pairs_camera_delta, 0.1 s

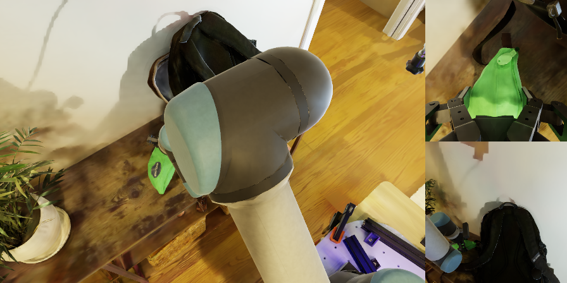R -145 18 975, -21 11 97, 95 26 17, 66. Camera 1226, 0 -49 -87

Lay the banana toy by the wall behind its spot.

position x=-18 y=-12 z=+10 rotation rx=+0.0 ry=+4.1 rz=+7.0 grip=-39
